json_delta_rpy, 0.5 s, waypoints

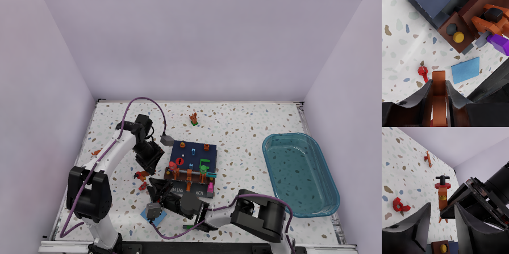R 219 178 155, 40 92 3, 53 -25 81, 34. L 292 184 116, -7 -35 -93, -71 -64 29, 17. Camera -94 14 996, 56 1 -83, 1 -100 -1

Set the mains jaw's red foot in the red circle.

{"right": {"position": {"x": 13.5, "y": 26.1, "z": -2.8}, "rotation": {"roll": -1.0, "pitch": 0.4, "yaw": 0.0}, "grip": 0.40}, "left": {"position": {"x": 0.5, "y": 0.4, "z": 0.0}, "rotation": {"roll": 0.0, "pitch": 0.0, "yaw": 0.1}, "grip": 0.00}}
